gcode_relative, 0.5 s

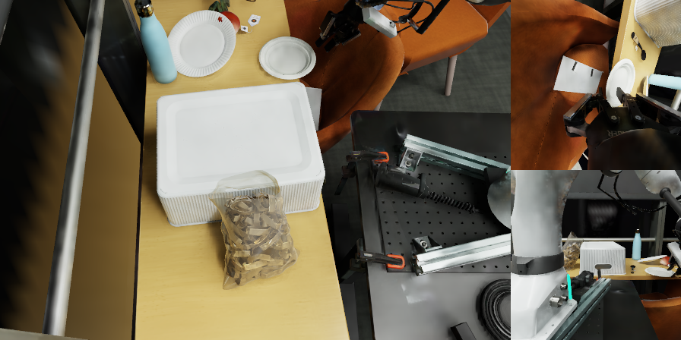R 421 -498 46, 59 24 -78, 73 26 63, 40. Camera 568 359 879, 3 -45 -89, -100 -6 -1

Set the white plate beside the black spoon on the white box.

G91 G1 X-0.7 Y-0.1 Z0.5 A-0.1 B-0.1 C-0.1 S39.5
